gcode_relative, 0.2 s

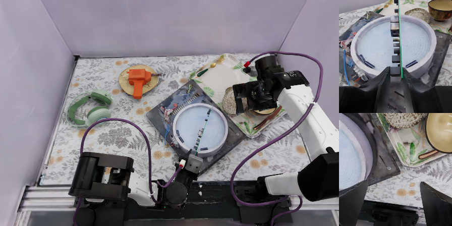R 286 -261 180, 40 6 -91, 15 -99 0, 84. L 134 -46 127, 92 -38 0, -38 -92 -6, 17. Camera -127 25 847, 51 2 -86, 0 -100 -2

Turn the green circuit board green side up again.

T1 G91 G1 X0.0 Y0.0 Z0.0 A0.0 B0.0 C0.0 S84.4
T2 G91 G1 X-2.7 Y-10.5 Z-0.1 A-21.3 B8.4 C-0.9 S0.0
